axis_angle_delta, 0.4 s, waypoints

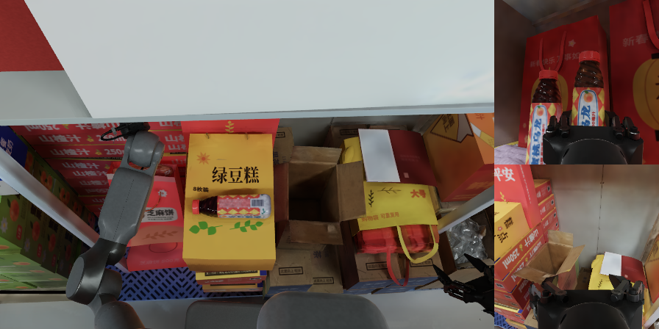R 294 -455 42, 76 31 -57, 36 -93 -3, 89. L 780 460 155, 84 48 26, 50 -87 -1, 56. Camera 33 57 1077, 43 0 -90, 4 -100 2

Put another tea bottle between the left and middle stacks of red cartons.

left position: -0.1 -0.1 -1.0; rotation: -0.56 0.67 -0.49 0.1; gripper: 1.7
